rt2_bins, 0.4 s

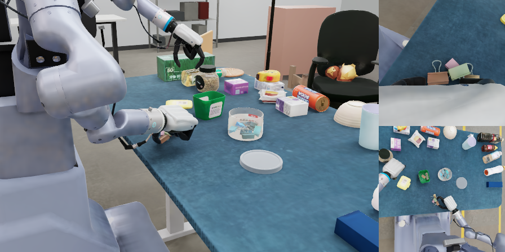R 264 -16 18, -15 73 -66, 90 38 22, 51, tips -21 91 123, -37 133 142, -32 79 89, -45 82 71, -59 81 57. L 448 288 130, -19 -20 -96, 83 -55 -5, 53, tips -3 90 126, 14 134 146, 18 81 91, 33 83 75, 50 82 65. Camera -15 -868 413, 35 86 -38, 93 -38 0

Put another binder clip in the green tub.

0 127 129 126 129 128 129 136 128 128 128 128 128 128 128 128 128 128 128 128 128 128 128 128 128 128 128 128 128 109 128 128 128 128 129 128 128 128 128 128 128 128 128 128 128
